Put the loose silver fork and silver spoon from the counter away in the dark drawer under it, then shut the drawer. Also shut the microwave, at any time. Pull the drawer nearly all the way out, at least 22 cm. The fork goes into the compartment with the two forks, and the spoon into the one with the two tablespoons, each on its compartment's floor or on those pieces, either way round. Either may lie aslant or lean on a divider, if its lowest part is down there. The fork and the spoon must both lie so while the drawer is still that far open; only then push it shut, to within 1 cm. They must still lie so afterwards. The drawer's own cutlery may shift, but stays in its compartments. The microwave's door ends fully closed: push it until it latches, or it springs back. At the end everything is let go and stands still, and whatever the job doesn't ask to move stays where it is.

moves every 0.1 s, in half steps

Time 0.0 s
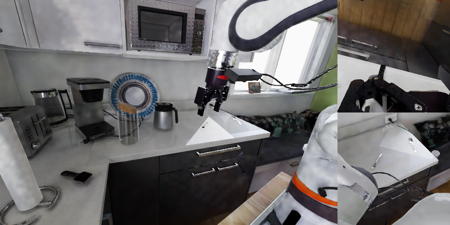C519 R542542373495599510417502444088e637460289

R497472540511502506460
R497442580520506511460
R499416616529508516460
R502400634533508516460
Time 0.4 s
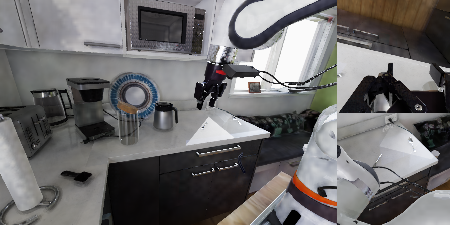C519 R540536383489598519415501447060e635460289

R504394637533508516460
R503396636535508516460
R501398636535506516460
R499400637534506514464
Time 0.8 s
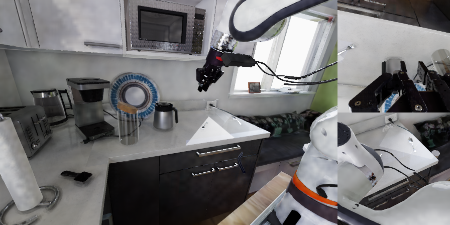C519 R540521403481591537412501452021e632459288

R498400640534506514473
R497402642531506513483
R497402642531506513493
R495402643531508513500
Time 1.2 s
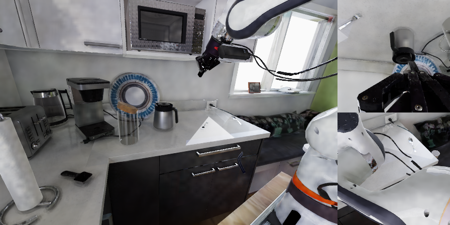C519 R539506422474581553410500456000e627456291

R495402643534508514500
R494402646534508514500
R494402646532508515500
R494402646532508515500
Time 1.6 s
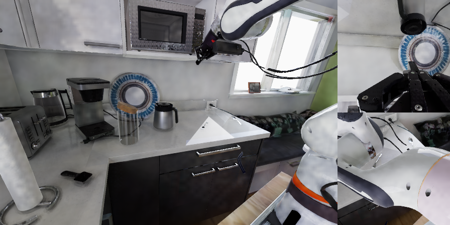C519 R539492442470567567408499460000e620452299

R492400646532508515500
R490402647532510515500
R485404650530510514500
R479406650528508514500
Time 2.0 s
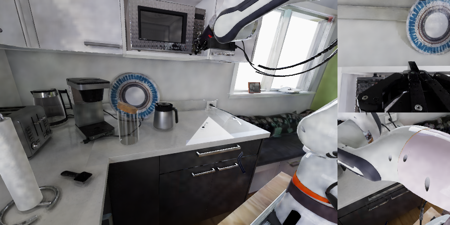C519 R539478461468553579407498464000e614449310

R471420636519506509500
R467432622511504506500
R465440612
R471450586
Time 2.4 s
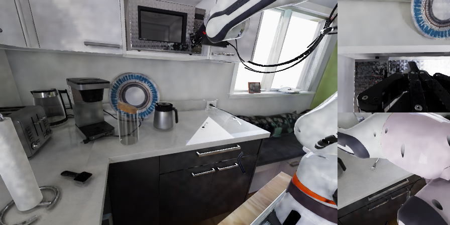C519 R535469477467546583406497465000e609448323

R474468583
R475482580
R477490575
R478492570
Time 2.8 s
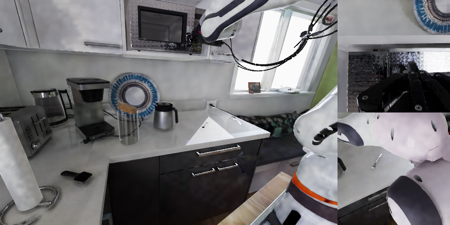C519 R532466487467545583407497465000e606448333

R482492560
R485492552
R488492544
R489492541
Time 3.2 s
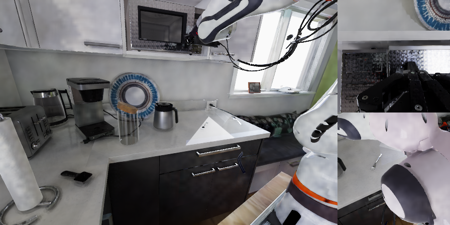C519 R530467493467545583407497465000e604449339

R490492539
R490492539
R488492540
R488492544
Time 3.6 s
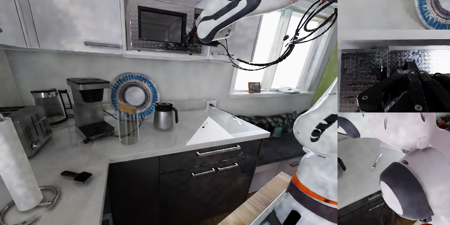C519 R529467494468546583406497465000e604450341

R487492547
R486492545
R486492545
R486492545
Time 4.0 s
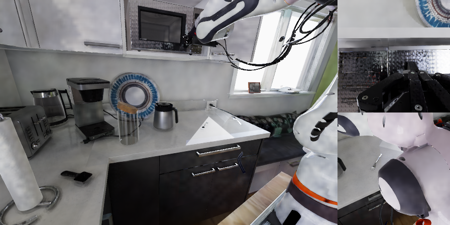C519 R529466497468546583406497465000e604450343

R490492537
R490492533
R490494533
R490494533
R490494533
R490494533
R490494533
R490494533
R490494533
R490494533
R490494533
R490494533
R490494533
R498502505
R508512477
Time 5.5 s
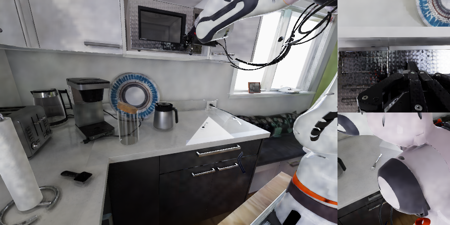C519 R529466497468547583406497465000e604450343

R517522452
R519522447
R527532430497500497535
R533540419495500493535
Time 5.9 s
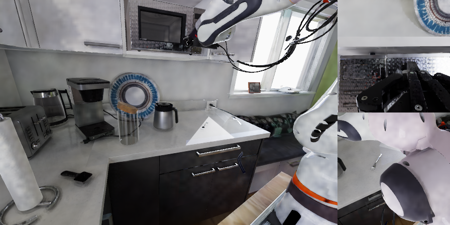C519 R530470492468547582407498465007e605449339

R537548408494500492532
R532538421497500493523
R531550424495498487514
R529562429492498482505
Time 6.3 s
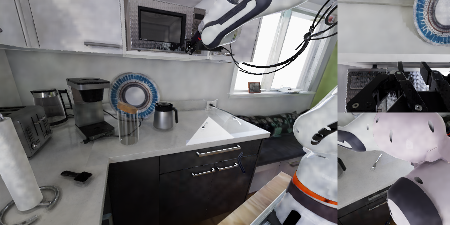C519 R533477483469550581407500464035e606448331

R526574428489496474500
R523562441491496478500
R523562442491496473500
R525566442490496472500
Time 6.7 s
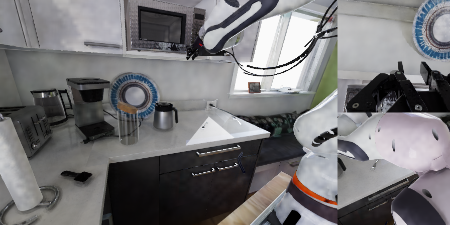C519 R534487476473557578408507462035e607448326

R526576437489496468500
R523560447491498473500
R525560446491498473500
R529564444490498472500
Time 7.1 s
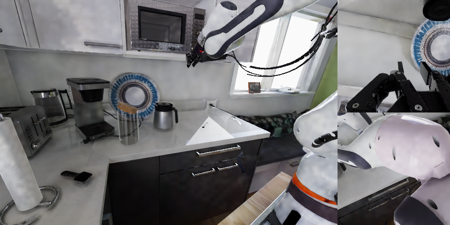C519 R535498469478564574410515460035e608448322

R532572441489496470500
R529556451493498473500
R528558449493498473500
R530562448492498471500
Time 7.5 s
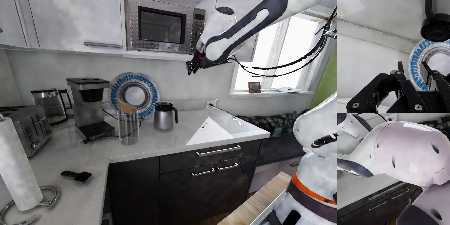C519 R537509462484570569413523457035e608448320

R532570443491498469500
R530554453494498474500
R532554452494498474500
R534558451493498473500
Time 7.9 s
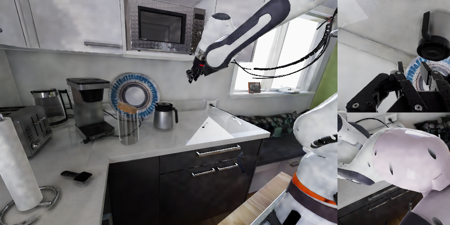C519 R539520456490575565417530453035e607448318

R534568447491498469500
R532552456494498474500
R532552456494500474500
R533556454493500473500
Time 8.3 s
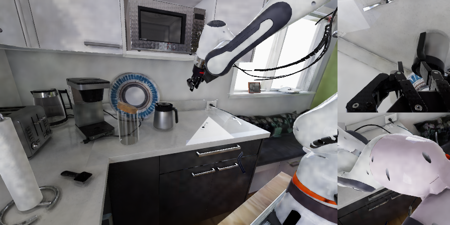C519 R541530449498579561422536449035e606448317

R533564449491498469500
R528548458495500474500
R529550460496500476500
R530556459495500474500
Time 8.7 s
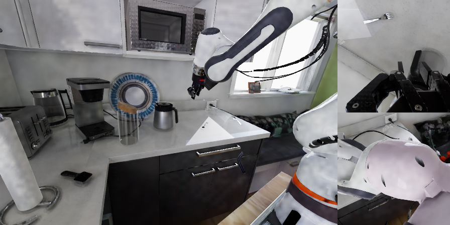C519 R543540443506582557428543445035e605448316

R530566453492500471500
R526552463494500476500
R522556465494500476500
R522562465494500474500
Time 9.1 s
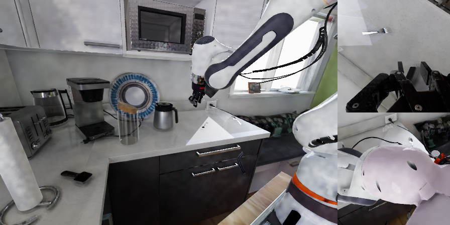C519 R546550436515583553435549442035e604448317

R524572459491500473500
R517558469493500479500
R519560473493500477500
R523564473492500475500
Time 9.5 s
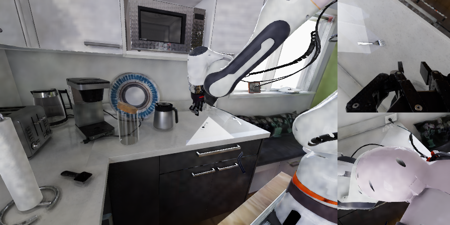C519 R548560429524584549441552438035e602448320

R524574468490498472500
R518560475493500477500
R519564479493500477500
R521568483494498474500
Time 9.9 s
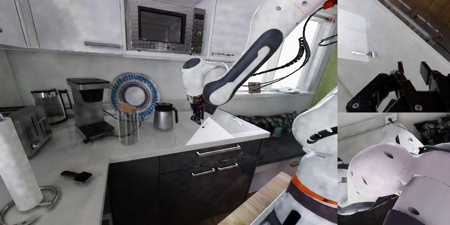C519 R551570424533583545449555434035e600449327

R523576482492498471500
R516562487493500477500
R514566492493498479500
R514568498495494478500
